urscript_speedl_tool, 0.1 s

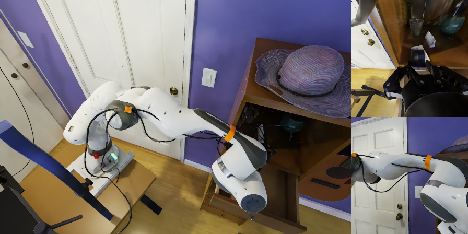R 306 750 416, 25 57 78, 95 0 -31, 53. Camera 404, 0 76 65, 100 0 0

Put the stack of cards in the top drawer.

speedl(in_tool([-0.033, 0.024, -0.128, -0.52, -0.10, 0.37]), a=5)
rq_move(216)
